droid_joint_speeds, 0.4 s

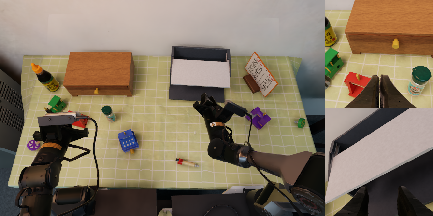R joints 47 89 -29 63 -51 3, 337 -130 161, 93 7 -37, -15 -82 -55, 26. L joints 3 32 -28 0 33 0, 218 317 246, 82 11 -55, 10 -99 -5, 0. Camera -13 19 861, 40 2 -91, 2 -100 -1

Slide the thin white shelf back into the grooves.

[-0.03, 0.40, -0.23, -0.04, -0.13, -0.51, 0.75, 0.00, 0.00, 0.00, 0.00, 0.00, 0.00, 1.00]
